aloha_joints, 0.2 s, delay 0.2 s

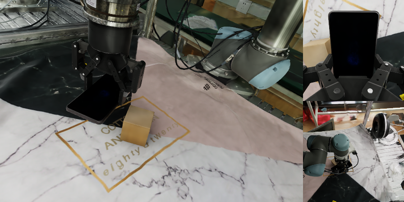R joints -16 -84 100 -106 -89 -37, 525 -26 89, -1 1 -100, 41 -91 -1, 76. Camera 757 252 370, -66 -45 -60, -68 70 22
[-0.274, -1.462, 1.753, -1.844, -1.555, -0.646, 0.87]

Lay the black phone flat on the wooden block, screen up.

[-0.155, -1.565, 1.844, -1.833, -1.552, -0.528, 0.41]
